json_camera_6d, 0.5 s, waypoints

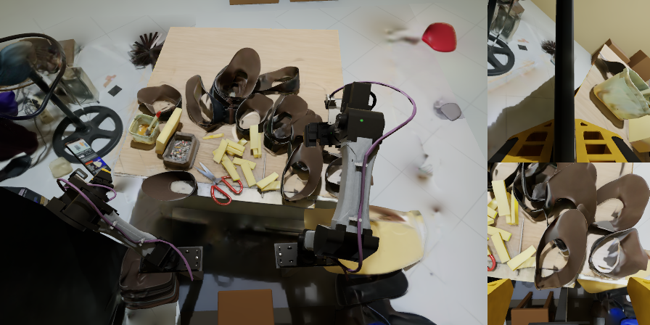R 242 -72 785, -1 1 100, 100 -2 1, 93. L -532 36 1019, -14 -76 63, 75 -50 -43, 9. Camera 963, -2 -47 -88
{"right": {"position": [0.242, -0.072, 0.785], "rotation": [-0.018, -1.000, 0.012, 1.000, -0.018, 0.007], "gripper": 0.093}, "left": {"position": [-0.532, 0.036, 1.019], "rotation": [-0.648, -0.411, -0.641, 0.748, -0.501, -0.435], "gripper": 0.009}}

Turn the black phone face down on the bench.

{"right": {"position": [0.242, -0.072, 0.785], "rotation": [-0.018, -1.000, 0.012, 1.000, -0.018, 0.008], "gripper": 0.093}, "left": {"position": [-0.540, 0.023, 0.995], "rotation": [0.497, -0.603, -0.624, 0.852, 0.205, 0.482], "gripper": 0.000}}
